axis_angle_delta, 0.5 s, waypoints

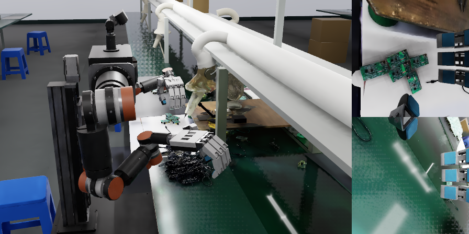R 367 -459 164, 33 -3 -94, -25 96 -12, 65, tips -100 -55 142, -115 -134 143, -90 -154 141, -62 -168 138. L 306 428 110, 0 2 -100, 55 -83 -2, 51, tips -102 61 139, -107 128 140, -78 141 138, -49 151 132. Camera 42 -1768 838, 13 93 -34, 99 -14 0

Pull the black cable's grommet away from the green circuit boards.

right position: 1.3 0.2 -0.1; rotation: -0.78 0.45 0.44 6.9; gripper: 6.3; thumb: 0.0 -0.1 -0.1; index: 0.3 0.4 -0.1; middle: 0.3 0.5 -0.1; ring: 0.1 0.2 -0.1
left position: -0.5 -2.5 -0.6; rotation: -0.27 0.91 0.31 1.5; gripper: 4.7; thumb: 0.0 0.2 -0.1; index: 0.4 -0.7 -0.3; middle: 0.3 -0.6 -0.2; ring: 0.3 -0.6 -0.3
